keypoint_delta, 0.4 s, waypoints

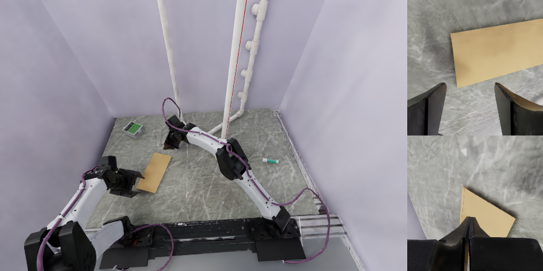R -233 738 522, -58 74 34, 77 63 -7, 0. L -331 748 310, 8 94 34, 20 -35 92, 61. Camera 809, -2 78 63, 100 3 0

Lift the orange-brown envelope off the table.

R495517513487487499485489499 L498500502498499501503498509
